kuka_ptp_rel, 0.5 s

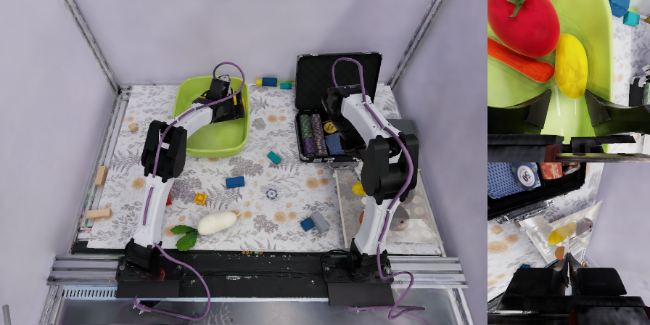R joints 9 113 95 -82 34 14, 315 -343 143, -4 -57 -82, -2 -82 57, 2. L joints -21 141 112 -16 1 -26, 574 72 34, 65 -27 -71, -4 -94 33, 75. Camera -182 6 950, 51 2 -86, 1 -100 -2

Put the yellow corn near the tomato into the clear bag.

R: GRIP(0.0)
L: PTP_REL {A1 -0.06, A2 0.09, A3 0.13, A4 -0.06, A5 0.21, A6 -0.28}
L: GRIP(84.6)
